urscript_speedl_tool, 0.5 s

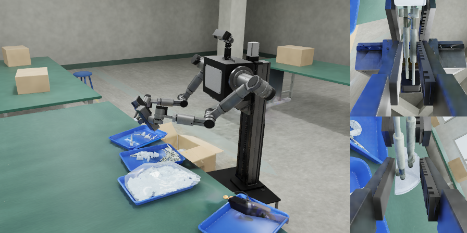R -248 698 1881, -16 18 -97, -54 -84 -6, 19. L -221 681 1876, -43 21 88, -53 -85 -5, 12. Camera 864, 0 34 94, 100 0 0

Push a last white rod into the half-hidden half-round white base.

speedl(in_tool([0.000, 0.000, 0.000, 0.00, 0.00, 0.00]), a=5) # right
rq_move(255) # right
speedl(in_tool([0.013, -0.019, -0.111, 0.12, 0.11, -0.08]), a=5) # left
rq_move(228) # left
